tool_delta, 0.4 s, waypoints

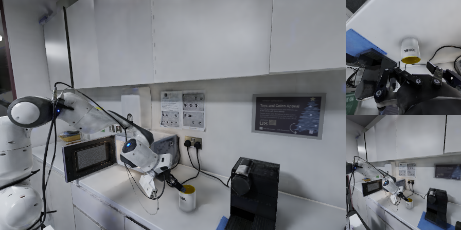R 23 449 742, 60 73 33, -49 0 87, 88. Camera 574, 0 13 99, 100 2 0

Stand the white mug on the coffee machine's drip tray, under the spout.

R513499524500500500500
